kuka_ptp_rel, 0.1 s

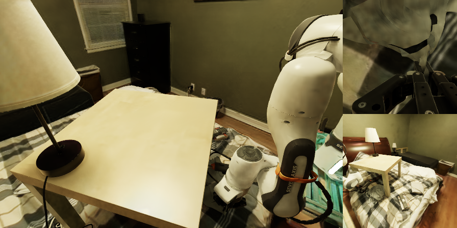R joints 51 50 2 -136 26 188 -89, 307 328 78, 7 3 -100, -91 -40 -7, 9. Camera 267 732 818, 49 -66 -57, -82 -57 -4

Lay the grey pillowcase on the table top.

PTP_REL {A1 1.84, A2 -3.54, A3 -0.56, A4 -2.85, A5 2.28, A6 -0.84, A7 2.58}
GRIP(0.2)
